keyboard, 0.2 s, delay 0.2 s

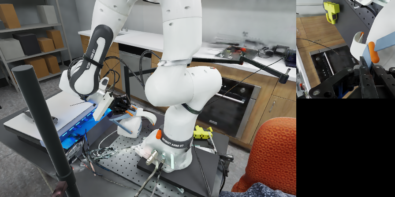R -76 487 679, 80 57 18, -57 82 -4, 5. Camera 634, 0 53 85, 100 0 0

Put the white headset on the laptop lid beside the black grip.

> a2 r30 w2 x4
